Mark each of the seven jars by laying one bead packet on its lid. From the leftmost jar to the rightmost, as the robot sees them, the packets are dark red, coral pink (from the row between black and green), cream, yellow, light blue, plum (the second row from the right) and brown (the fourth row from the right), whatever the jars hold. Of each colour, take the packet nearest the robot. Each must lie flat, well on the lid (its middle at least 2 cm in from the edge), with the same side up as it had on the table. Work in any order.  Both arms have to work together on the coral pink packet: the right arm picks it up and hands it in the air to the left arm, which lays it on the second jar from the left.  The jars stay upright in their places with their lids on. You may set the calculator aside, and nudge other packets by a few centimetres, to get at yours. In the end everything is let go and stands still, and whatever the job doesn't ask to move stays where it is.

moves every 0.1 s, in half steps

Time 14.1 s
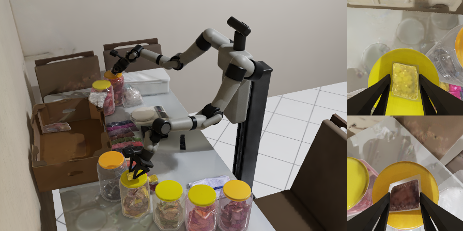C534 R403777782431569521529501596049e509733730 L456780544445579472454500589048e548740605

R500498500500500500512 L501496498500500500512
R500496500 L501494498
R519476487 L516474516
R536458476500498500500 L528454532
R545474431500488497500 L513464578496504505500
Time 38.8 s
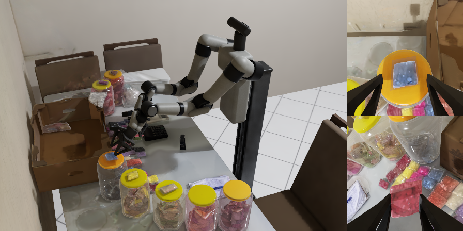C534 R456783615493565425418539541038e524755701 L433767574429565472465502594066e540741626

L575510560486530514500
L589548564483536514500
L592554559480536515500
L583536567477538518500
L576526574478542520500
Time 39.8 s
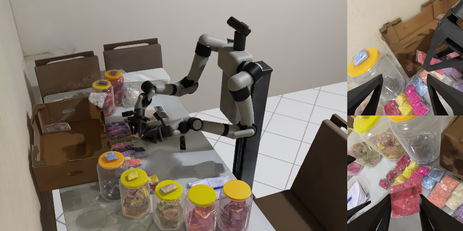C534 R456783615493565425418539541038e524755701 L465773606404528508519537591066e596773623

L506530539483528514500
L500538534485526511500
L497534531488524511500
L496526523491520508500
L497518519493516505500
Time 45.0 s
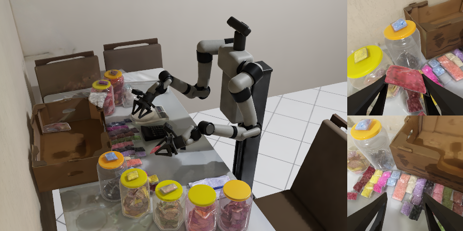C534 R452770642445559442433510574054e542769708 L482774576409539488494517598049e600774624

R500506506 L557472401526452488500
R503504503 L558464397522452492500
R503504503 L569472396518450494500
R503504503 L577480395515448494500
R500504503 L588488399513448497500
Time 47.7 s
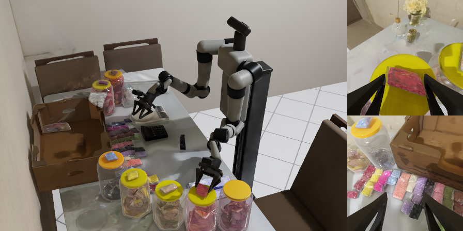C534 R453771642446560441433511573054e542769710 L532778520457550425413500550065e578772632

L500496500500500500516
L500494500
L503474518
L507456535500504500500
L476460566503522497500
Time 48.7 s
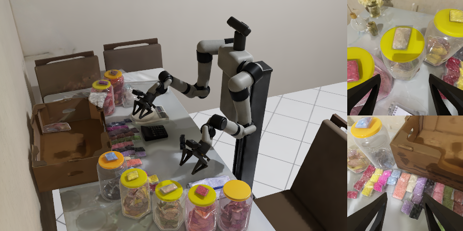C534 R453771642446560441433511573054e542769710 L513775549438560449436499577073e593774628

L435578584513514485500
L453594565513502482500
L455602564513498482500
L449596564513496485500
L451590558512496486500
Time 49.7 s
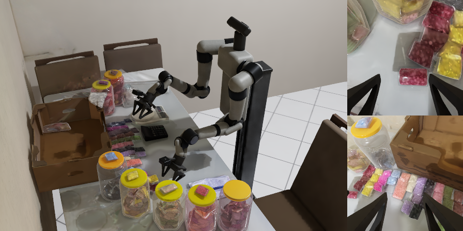C534 R453771642446560441433511573054e542769710 L494821576455581463437501578073e580774640

L483548517504504498500
L487536513
L490514502
L494500498
L494494495
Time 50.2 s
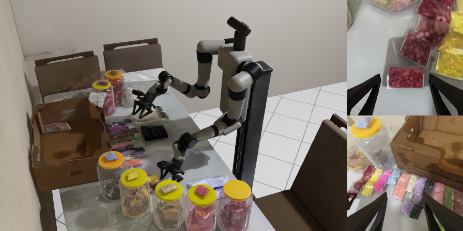C534 R453771642446560441433511573054e542769710 L492828579455582465438500579073e579773641

L495494496
L495494496
L497496497
hold
hold
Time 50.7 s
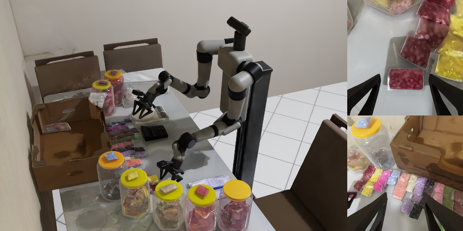C534 R453771642446560441433511573054e542769710 L492827578455582464438500579073e578773641

hold
hold
L499512502500502500496
L496524502
L499530502
L502526501
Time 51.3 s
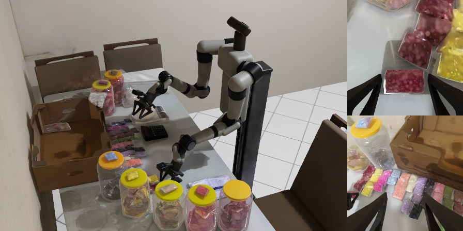C534 R453771642446560441433511573054e542769710 L491831578455582465439500579070e578773641

L500516500
L502510501
L500504500500500500495
L502504501500500500495
L502504501500500500492
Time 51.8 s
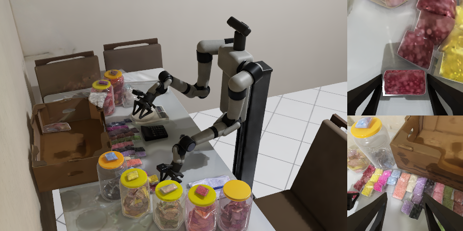C534 R453771642446560441433511573054e542769710 L491832578454582465439500579064e578773640

L502504501501500498492
L502504501501500498492
L502502501500500500492
L500502503500500500494
L499500502500500500495
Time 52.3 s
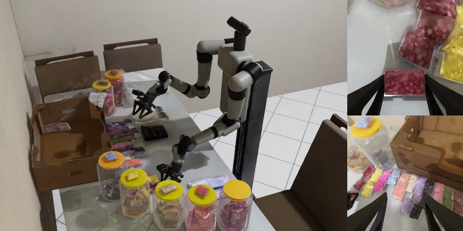C534 R453771642446560441433511573054e542769710 L491833578454582465439500579056e578773640

L499498502500500500495
L502500501500500500495
L500500500500500500506
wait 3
L503472500
L503444500
L512412486498504506500
L528400476494506508500
L548394465491510511500
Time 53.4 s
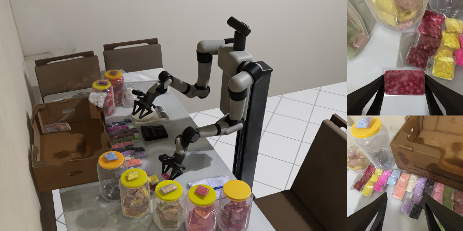C534 R453771642445560441433511573054e542769710 L494813575449578464441499581056e583774638

L558400465491512511500
L568400453489512509500
L568402456492512509500
L578412448494512508500
L582422446495512506500
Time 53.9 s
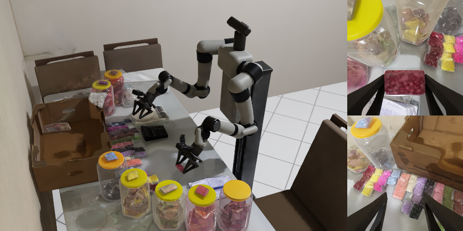C534 R453771642445560441433511573054e542769710 L511788562438570465449497586056e599774627

L590436440496510502500
L600440430493510496500e609450411
L600442427493510496500e595448436
L590452440498512499500
L595464436501510496500
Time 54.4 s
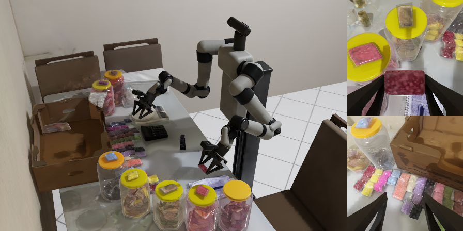C534 R453771642445560441433511573054e542769710 L537772543435568467455499589056e623763610

L598470433502510494500
L596484432505508488500
L595496433506508484500e567426467
L583504442506508484500e552436473
L575508448504508485500
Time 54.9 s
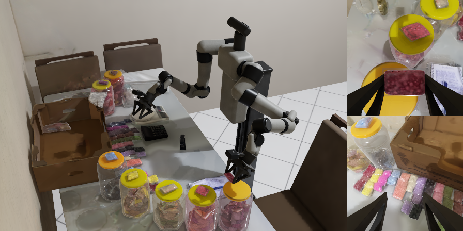C534 R453771642445560441433511573054e542769710 L561769526440575474459500591056e638749604

L552526466505506488500
L542534472502502491500
L516540490504504495500
L505538497e487524510
L497520500e485524508
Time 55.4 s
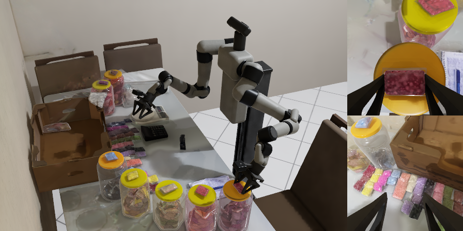C534 R453771642445560441433511573054e542769710 L570778521444580476461500592056e640747603

L490498502
L493496502
L495498503
L495498503
L495498503
L496498502
L496498502
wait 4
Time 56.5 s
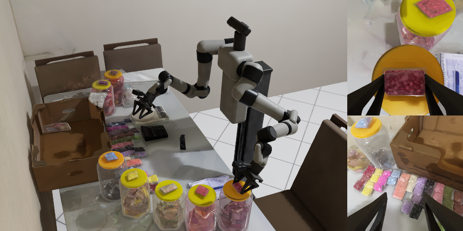C534 R453771642445560441433511573054e542769710 L569778521444579477461500592056e639748604

L500498500500500500518
L500498500500500500518
L500496500500500500512
L500496500
L516476506e497510510
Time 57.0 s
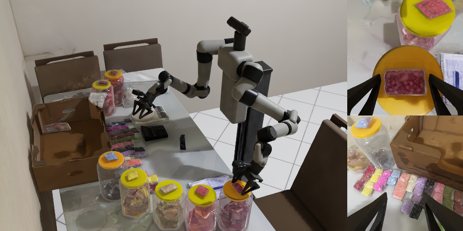C534 R453771642445560441433511573054e542769710 L569777521443579477462499592073e639748604

L531458513e503508518
L542450512
L546458517
L543474518
L534482513e504506517
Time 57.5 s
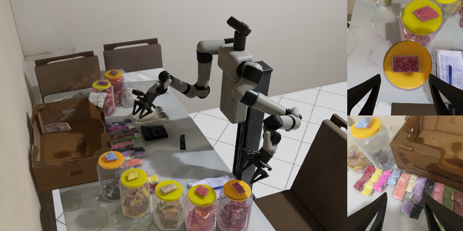C534 R453771642445560441433511573054e542769710 L577764524443579476462500593073e642747608

L519496508e497510510
L509498502
hold
L504502498
L504502498
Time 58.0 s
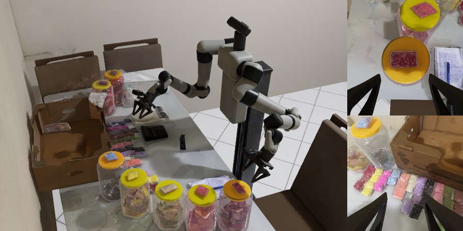C534 R453771642445560441433511573054e542769710 L578764526443579477462499593073e642748609

L504502498
L504502498
hold
hold
hold
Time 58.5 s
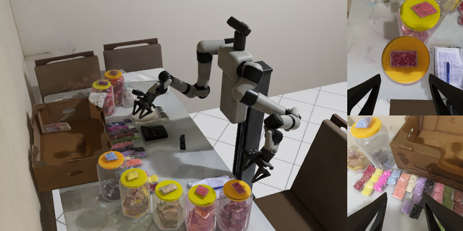C534 R453771642445560441433511573054e542769710 L579764526443579477462499592073e642748609

hold
hold
hold
hold
hold
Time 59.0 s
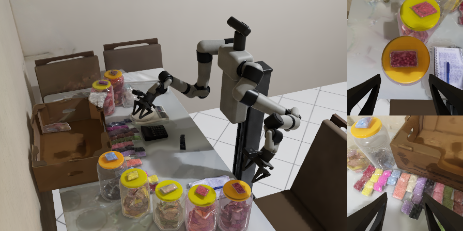C534 R453771642445560441433511573054e542769710 L579765526443579477462499592073e642748609

done
